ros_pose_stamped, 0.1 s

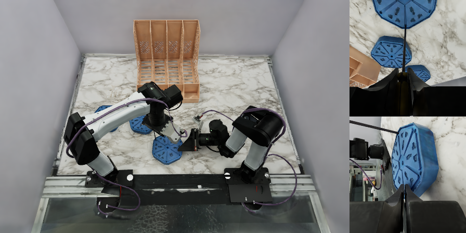R 127 -12 43, 13 94 -31, 30 -33 -89, 0. L 177 113 170, -1 -5 -100, -81 59 -2, 17. Camera -217 57 967, 48 -4 -88, -3 -100 3
right_pose: {position: {x: 0.1266, y: -0.0123, z: 0.0429}, orientation: {x: -0.804, y: -0.089, z: -0.141, w: 0.570}}
right_gripper: {position: 0.0000}
left_pose: {position: {x: 0.1772, y: 0.1129, z: 0.1703}, orientation: {x: 0.455, y: -0.890, z: 0.019, w: 0.017}}
left_gripper: {position: 0.0171}

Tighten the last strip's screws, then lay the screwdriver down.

right_pose: {position: {x: 0.1253, y: -0.0134, z: 0.0352}, orientation: {x: -0.815, y: -0.082, z: -0.135, w: 0.558}}
left_pose: {position: {x: 0.1723, y: 0.1233, z: 0.1751}, orientation: {x: 0.276, y: -0.961, z: 0.034, w: 0.006}}
left_gripper: {position: 0.0004}
